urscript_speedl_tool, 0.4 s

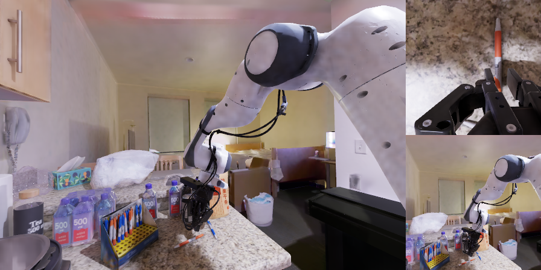R -37 362 614, -30 92 -23, -55 3 83, 24. Camera 417, 0 -1 100, 100 2 0

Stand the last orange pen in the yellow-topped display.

speedl(in_tool([-0.041, 0.000, -0.032, 0.00, 0.29, 0.01]), a=5)
rq_move(186)
